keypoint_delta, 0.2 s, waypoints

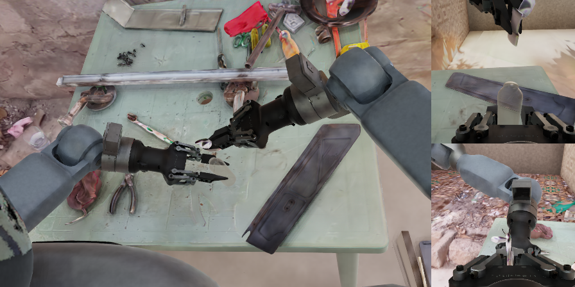R -177 654 451, -93 35 -6, -6 0 100, 7. L -175 765 457, 92 37 -11, -13 4 -99, 31. Camera 850, -20 81 56, 97 24 0

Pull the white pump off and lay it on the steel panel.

R528494501510523508511522493 L525497504503504533494507472
